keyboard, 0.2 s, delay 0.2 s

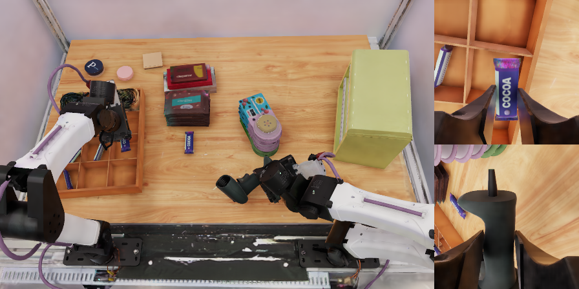R 92 854 372, -15 70 70, 44 68 -59, 35. L -296 841 496, -4 88 48, 97 -8 23, 24. Camera 936, -3 88 48, 100 3 0

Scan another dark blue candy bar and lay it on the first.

R> x35 L> d17 r7 s7 k1 e1 l2 x11
